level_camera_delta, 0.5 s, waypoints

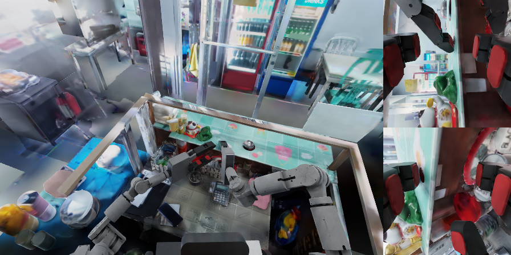R 201 1018 769, 1 58 81, -3 81 -58, 106. L 122 945 720, 82 10 57, -11 99 -2, 106. Camera 1241, 1 71 70, 100 -1 0

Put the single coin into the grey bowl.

R499504488511500500499 L527500510500500500500
